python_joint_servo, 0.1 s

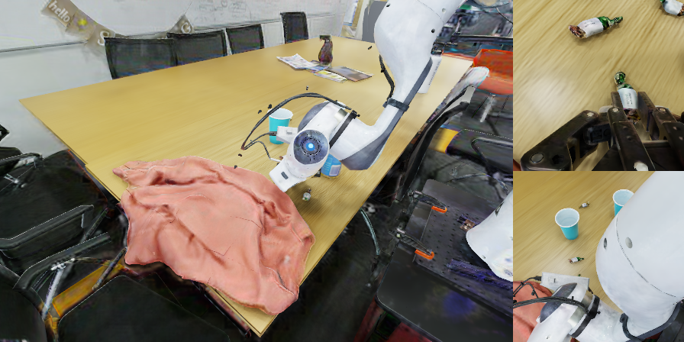R joints -6 35 26 -125 -86 123 -33, 541 64 15, 34 -61 -72, -87 -49 -1, 21. Camera 252 697 533, 46 -65 -60, -79 -61 5
arm.servo_j([-0.099, 0.608, 0.457, -2.178, -1.496, 2.148, -0.570])
arm.gripper.move(0.021)

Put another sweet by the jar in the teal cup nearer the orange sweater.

arm.servo_j([-0.099, 0.608, 0.457, -2.178, -1.496, 2.149, -0.570])
arm.gripper.move(0.000)
